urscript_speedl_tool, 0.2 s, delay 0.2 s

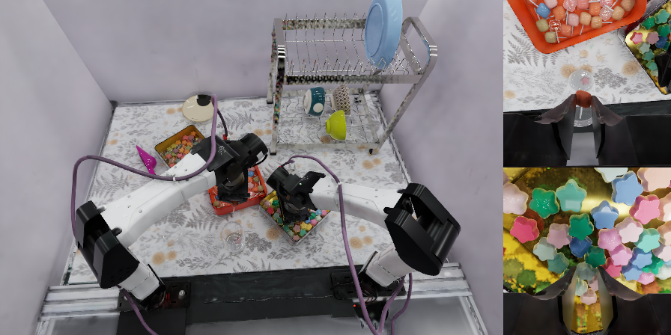R 119 806 292, -4 97 22, 98 0 18, 24. L -50 664 301, 2 96 29, 100 -1 -3, 18. Camera 831, -1 86 52, 100 1 0

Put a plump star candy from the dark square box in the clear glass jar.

speedl(in_tool([-0.003, 0.000, -0.001, 0.00, 0.00, 0.00]), a=5) # right
rq_move(186) # right
speedl(in_tool([-0.107, 0.003, -0.012, -0.07, 0.03, 0.21]), a=5) # left
rq_move(242) # left
